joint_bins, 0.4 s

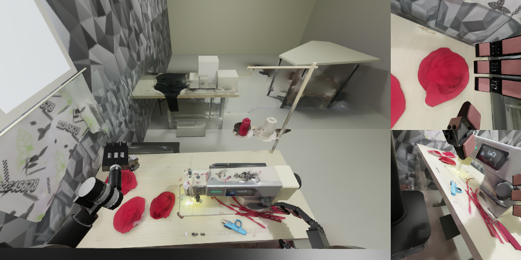R joints 54 -76 -92 -84 21 -42 42, 285 -330 155, 62 72 32, 67 -26 -70, 106, tips -33 87 165, 38 200 219, 33 226 194, 34 245 163. L joints 60 77 123 86 46 -55 130, 624 392 143, 64 -44 -63, -44 -88 17, 42, tips -22 -99 157, -31 -140 156, -36 -161 132, -36 -179 105. Torso joints 14. Base. Camera 107 0 884, 73 1 -68, 0 -100 -1

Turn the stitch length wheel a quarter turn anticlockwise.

132 128 128 129 129 131 128 231 128 128 128 128 128 128 128 128 128 128 128 128 128 128 128 128 128 128 128 87 128 128 128 128 128 128 128 128 128 128 128 128 128 128 128 128
